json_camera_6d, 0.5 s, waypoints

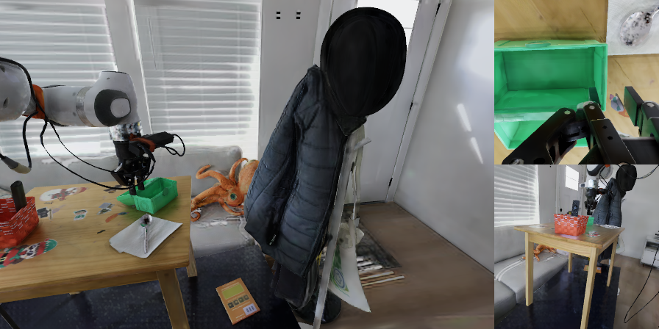R -350 78 762, -1 93 38, -35 35 -87, 30. Camera 463, 1 -92 -39
{"arm": {"position": [-0.350, 0.078, 0.762], "rotation": [0.935, 0.139, -0.326, -0.354, 0.349, -0.868], "gripper": 0.030}}

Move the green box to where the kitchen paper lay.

{"arm": {"position": [-0.354, 0.106, 0.780], "rotation": [0.932, 0.148, -0.331, -0.363, 0.362, -0.859], "gripper": 0.031}}
